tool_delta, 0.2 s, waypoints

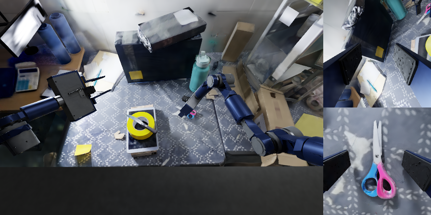R 136 751 461, -21 97 15, 61 1 79, 83. L -231 474 410, 52 41 75, 32 72 -61, 49. Base. Head 0 57. Camera 776, 0 84 54, 100 0 0

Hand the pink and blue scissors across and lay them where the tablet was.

R491503499500504497501 L500500500500500500501 E500499
